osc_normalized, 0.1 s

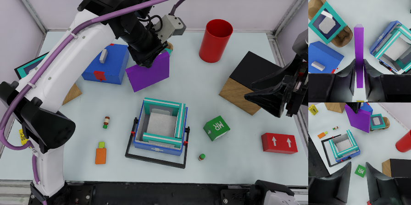R 223 -215 335, 52 76 -38, 82 -57 0, 34. L 383 30 234, 27 -42 -87, -90 -44 -7, 16. Camera 0 -2 707, 45 2 -89, 2 -100 -1

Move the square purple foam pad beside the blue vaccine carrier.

[0.000, 0.000, 0.000, 0.000, 0.000, 0.000, 0.23, 0.000, -0.001, -0.039, 0.015, 0.012, 0.000, 1.00]
